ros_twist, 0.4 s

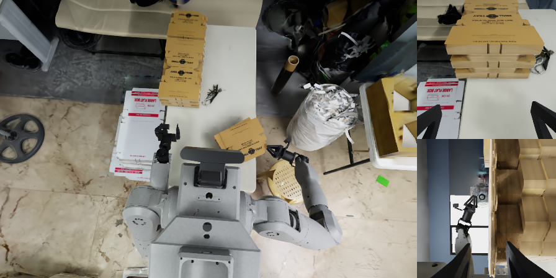R 391 -336 127, 35 94 1, 1 1 -100, 36. L 452 248 206, 93 1 -36, 1 -100 0, 90. Camera -5 6 1470, 30 1 -95, 8 -100 1

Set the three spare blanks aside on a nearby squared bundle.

right_twist: {linear: {x: 0.005, y: 0.033, z: -0.002}, angular: {x: -0.01, y: 0.01, z: -0.01}}
right_gripper: {position: 0.023}
left_twist: {linear: {x: 0.000, y: 0.000, z: 0.000}, angular: {x: 0.00, y: 0.00, z: 0.00}}
left_gripper: {position: 0.089}
